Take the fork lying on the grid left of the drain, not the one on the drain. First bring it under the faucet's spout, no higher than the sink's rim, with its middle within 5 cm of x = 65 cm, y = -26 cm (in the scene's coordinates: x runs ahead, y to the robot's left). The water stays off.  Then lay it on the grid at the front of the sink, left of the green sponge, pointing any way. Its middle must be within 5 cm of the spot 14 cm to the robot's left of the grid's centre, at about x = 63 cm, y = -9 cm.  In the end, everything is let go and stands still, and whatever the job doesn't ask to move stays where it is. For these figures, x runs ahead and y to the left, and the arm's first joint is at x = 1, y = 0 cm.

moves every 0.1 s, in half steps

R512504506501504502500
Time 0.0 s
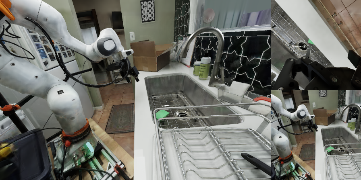C527 R489572419532595498430525567088e388474340

R522508511502508503500
R558522530503522508500
R591532546504534512500
R631546565505546518500
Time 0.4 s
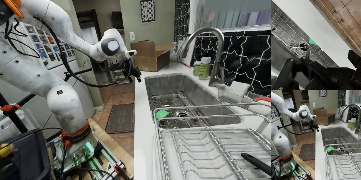C527 R494574422530595497436522573088e395472346

R657560581506554523500
R670574593507558524500
R675586597508560526500
R670600593508558526500
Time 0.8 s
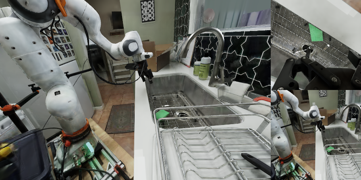C527 R516583432519598495456513589088e420471365

R664610585507558527500
R654622573506556525500
R645632564504554524500
R633644554503550522500
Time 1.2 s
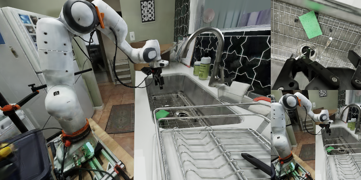C527 R536600441507600496479506598088e446482379

R623652546505548521500
R614660540504544519500
R610664535504544519500
R601652532503540518500
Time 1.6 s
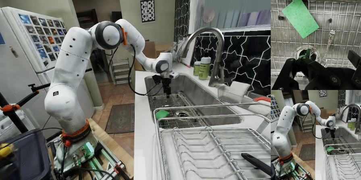C527 R551624445498600498500502600088e465500388

R592640531503536515500
R574606526504528512500
R557574522502522510500
R536538516500514507500
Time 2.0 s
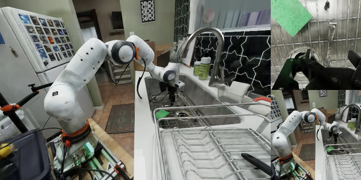C527 R560641448493600500512501599088e475517392

R522512514501510504500
R512498511501506504500
R505494507501506504500
R501496504499504506500
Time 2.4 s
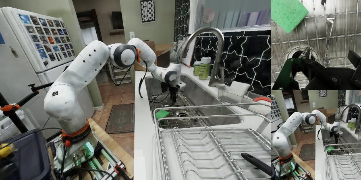C527 R563641449493600501514500599088e477520393

R498498501499504506500
hold
hold
hold
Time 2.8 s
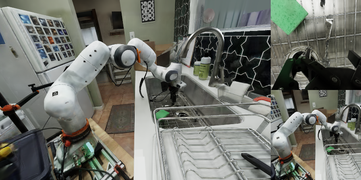C527 R562641449491600501515501599088e477521393

hold
hold
hold
hold
hold
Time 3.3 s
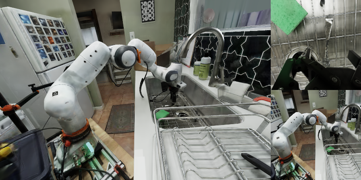C527 R563641449491600501516501599088e477522393

R500510500499500498474
R502520499499500498474
R502524499499500498476
R503528500499500498464
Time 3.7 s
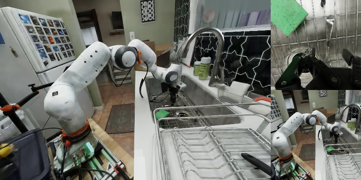C527 R562643449490600500516501599067e477522393

R506526501500500497473
R507524503500500497482
R510518503500500497491
R511516505502500496490
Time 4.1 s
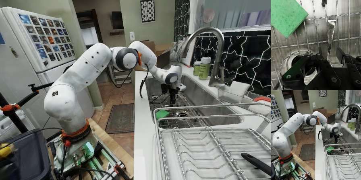C527 R562646449489599500516502599039e478524394

R511516505501500494490
R510514503501500494493
R508514504
R508510504
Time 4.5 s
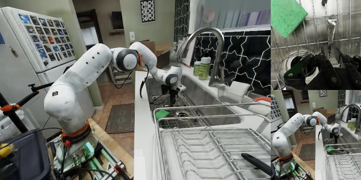C527 R562648449489599500516502599030e478525394

R510508503
R510506503
R510504503
R510504503
R510504503
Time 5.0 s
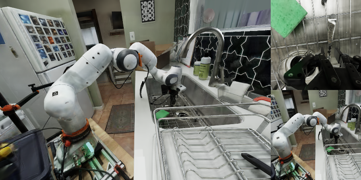C527 R562648449490600500516501599030e478526394

R507504503
R504504502
hold
hold
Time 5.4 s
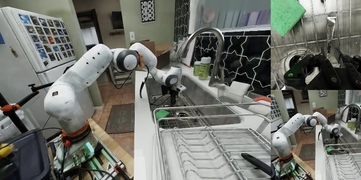C527 R563649449492600501516501599030e479526394

hold
hold
hold
hold
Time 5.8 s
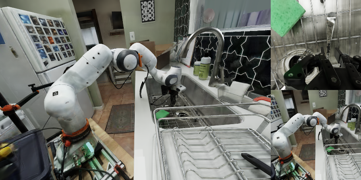C527 R563649449492600500516501599030e478526394

hold
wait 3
R499498498500500500470
R499498498500500500470
R499498498500500500473
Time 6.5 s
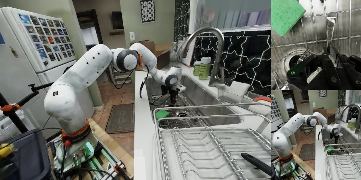C527 R563649449492600500516501599014e478526394

R499498498500500500482
R499498498500500500491
R499498498500500500495
R499498498500500500495
R499498498500500500495
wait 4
R499496498
R497492500
R497488500
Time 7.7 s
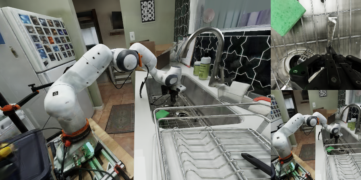C527 R563648449492600500516501599006e478526394

R497482500
R496474498
R496466498
R494448495
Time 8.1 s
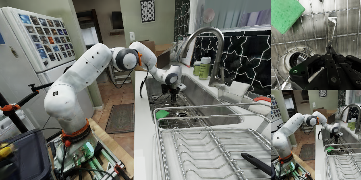C527 R564646450493600501516500599006e478525394

R491434491
R495438457490496502495
R499448425480490502495
R504468394470486499495
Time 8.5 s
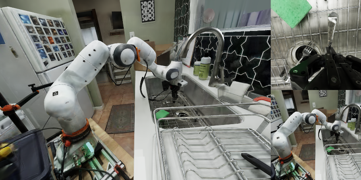C527 R566637445495600496514505599006e476520393

R508484379466484497495
R508494382466482497495
R506496391467482499495
R499496418476484500495
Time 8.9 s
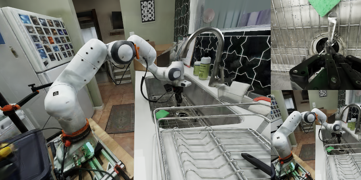C527 R570637429499598481510519598006e476517392

R496492442481486501495
R490490468488488504495
R490490485493490505495
R487490495496492505495
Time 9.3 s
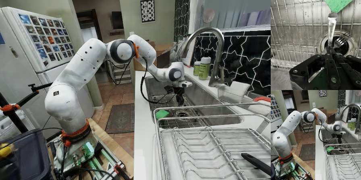C527 R570637422501597474507525596006e475516392

R488492496496492505495
R488492496496492505495
R488494496496492505495
R490494497498494504495
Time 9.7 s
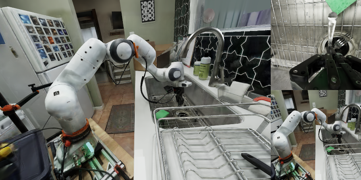C527 R570637422501596473505527596006e475516392

R492494499
R494496499
hold
hold
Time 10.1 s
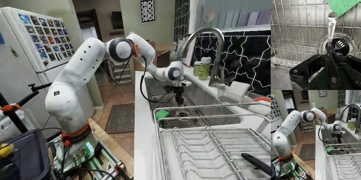C527 R569636422501596472503528596006e474515393

hold
R500504503
R501502504
R502502503
R502502503
R502502503
R502502503
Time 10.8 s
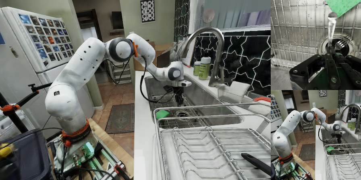C527 R569636422500596473503527596006e474515392

R504502502
R504502502
R494502512503500500495
R485502520506500501495
R465502541510498503495
R445502558513498505495
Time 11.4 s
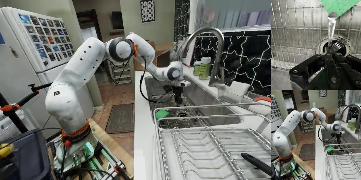C527 R567636424499597474503526597006e474515393

R440500561516498506495
R434498563516498506495
R430496564518498505495
R425494564519498506495
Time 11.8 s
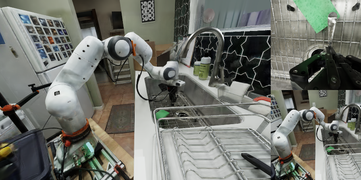C527 R559637434496598481502519598006e472512394

R442494546515498504495
R442494546515498504495
R440494550517498503495
R432496560518498505495
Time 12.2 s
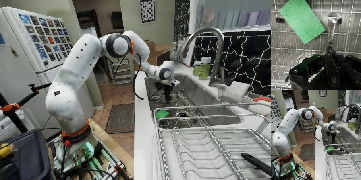C527 R549637443492599490500510599006e470509393

R446496545514498502495
R449502543514498502495
R455508537512498504495
R460512533511498502495
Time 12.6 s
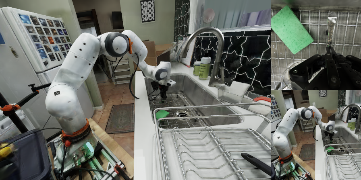C527 R542638450490599495499505600006e468507394

R472522522508498501495
R485526513507500500495
R493530507
R499530506
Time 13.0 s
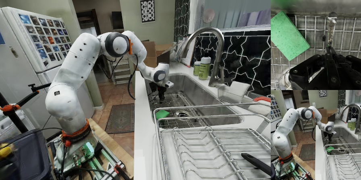C527 R538641452489599497499503600006e468507394

R500528507
R503528508
R504528509
R504528509
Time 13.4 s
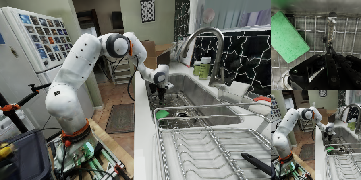C527 R538643451489599497499503600006e469508394

R506530508
R507526510
R507520510
R508514511
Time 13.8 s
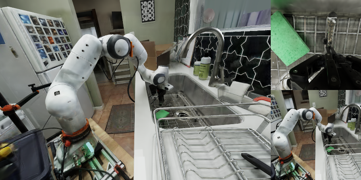C527 R538646451489599497499502600006e469510395

R508510511
R510510510
R508510511
R507510510
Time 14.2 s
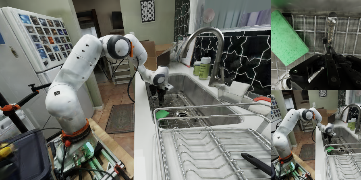C527 R538646452489599498499502600006e470510395

R506508508
R506504505
R506502501
hold
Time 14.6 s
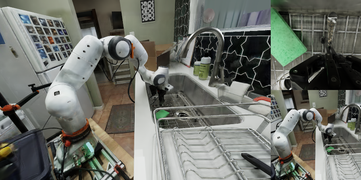C527 R538647453490599499499501600006e470511395

hold
hold
hold
hold
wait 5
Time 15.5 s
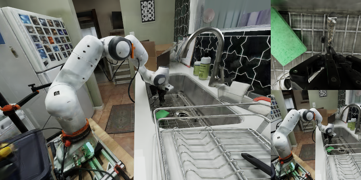C527 R539647453489599499499500600006e470511395

R499498498500500500523
R499498498500500500523
R499498498500500500521
R499498498500500500512
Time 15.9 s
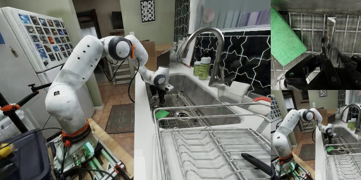C527 R539647453489599499499500600024e470511395

hold
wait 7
R499486498
R499476498
R502446499500500500514
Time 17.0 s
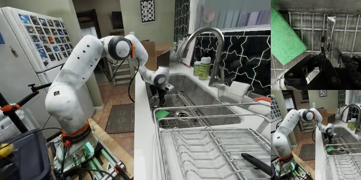C527 R539646453490600500499500600030e470510394

R500420497498500501514
R507386495498500501533
R511364495498500501525
R513360494498500501539
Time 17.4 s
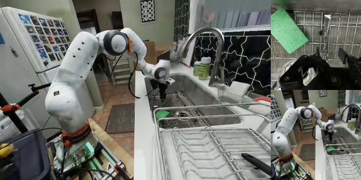C527 R542631453491600499499500600053e467504392

R511364495500500503533
R508398497500500503530
R504428499501500504522
R500464503501500504513
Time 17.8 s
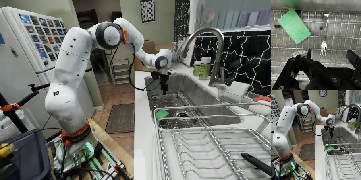C527 R544615452492600499499501600085e463497389

R496488505501500504505
R496500505
R497502507
R497502507
R497502507
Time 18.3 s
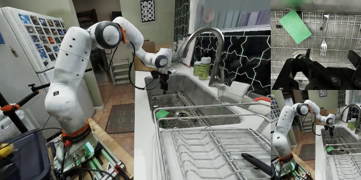C527 R544614452491600499498501600088e462497389

R499502506
R502502506
R503502505
R505502504
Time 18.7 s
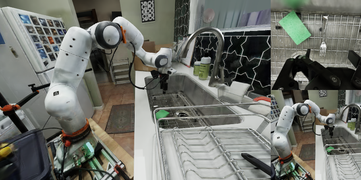C527 R543614452490599499499501600088e462497389

R504504502
R503504500
hold
hold
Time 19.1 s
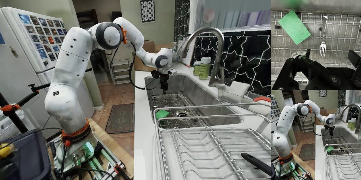C527 R544614452490599499499501600088e463498389

hold
hold
hold
hold
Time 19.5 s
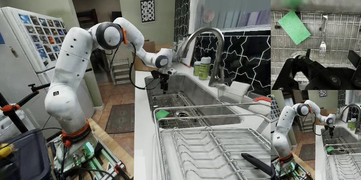C527 R544614453490599499499501600088e463498389

hold
hold
hold
hold
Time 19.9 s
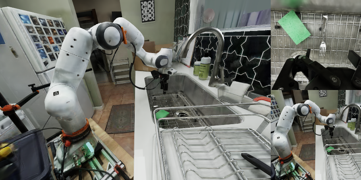C527 R544614453490599499499501600088e463498389

hold
hold
hold
hold
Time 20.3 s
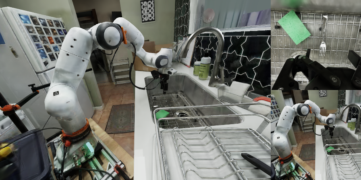C527 R544614453490599499499501600088e463498389

done
